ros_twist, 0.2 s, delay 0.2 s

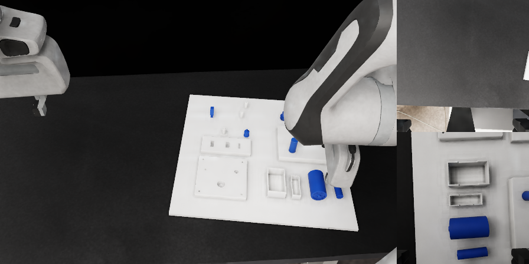R 361 -292 121, 1 1 -100, 98 -22 1, 78. L 334 247 316, 1 0 -100, 2 -100 0, 78. Camera -121 3 710, 70 -6 -71, -8 -100 0

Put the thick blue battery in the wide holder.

right_twist: {linear: {x: 0.012, y: -0.001, z: -0.032}, angular: {x: -0.02, y: 0.01, z: 0.02}}
right_gripper: {position: 0.078}
left_twist: {linear: {x: 0.000, y: 0.000, z: 0.000}, angular: {x: 0.00, y: 0.00, z: 0.00}}
left_gripper: {position: 0.078}
